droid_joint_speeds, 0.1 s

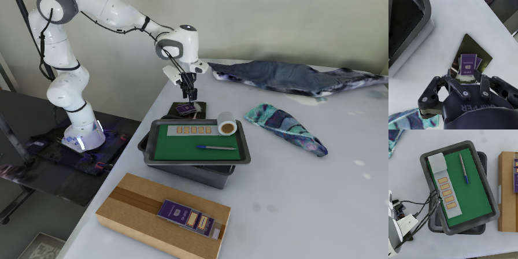R joints 19 -1 6 -128 0 127 -21, 471 222 110, -2 -1 -100, -70 71 1, 70. Camera 805 -671 714, -25 73 -64, 95 32 0

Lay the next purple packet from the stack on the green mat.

[0.07, 0.13, 0.07, -0.01, -0.01, 0.13, 0.09, 0.21]
